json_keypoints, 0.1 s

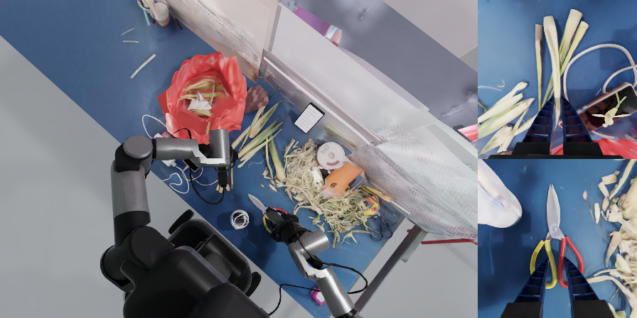R 302 -66 17, 3 34 -94, 100 -8 0, 31. L 348 268 21, -1 0 -100, -74 67 1, 13. Camera 261 118 1230, 11 8 -99, 65 -76 1
{"right": {"points": [298.8, -107.0, 129.5, 276.7, -64.2, 16.7, 327.2, -68.4, 16.6]}, "left": {"points": [349.1, 267.3, 141.0, 335.8, 278.7, 21.2, 360.2, 256.7, 20.9]}}

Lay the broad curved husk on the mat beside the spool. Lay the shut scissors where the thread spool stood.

{"right": {"points": [298.6, -106.7, 129.9, 280.6, -64.3, 17.1, 323.0, -67.8, 17.0]}, "left": {"points": [349.1, 267.3, 141.0, 338.5, 276.2, 21.1, 357.4, 259.1, 20.9]}}
